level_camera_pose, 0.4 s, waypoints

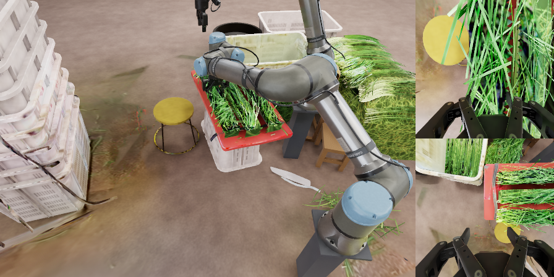R -35 652 1503, -1 100 -1, 28 0 -96, 88. L 38 839 1127, 0 100 1, 96 0 27, 75. Camera 1291, 0 72 69, 100 0 0
R491663626499600499528500404088 L509710532500600501596500527075

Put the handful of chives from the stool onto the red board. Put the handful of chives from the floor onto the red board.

L510716531500600500596500528075
